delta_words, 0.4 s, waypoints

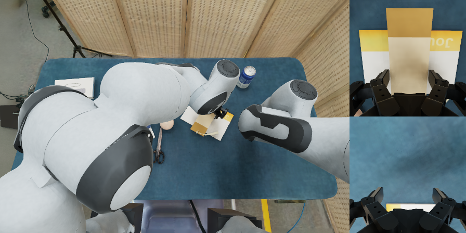R 326 747 244, -2 100 1, -52 -1 -86, 85. L 157 779 327, 0 100 -1, 86 0 -52, 66. Camera 839, 1 93 37, 100 -1 0

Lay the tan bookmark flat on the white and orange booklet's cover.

R left 1 up 1 tipaway 0 open 1 L right 2 down 12 away 2 tipaway 0 close 14
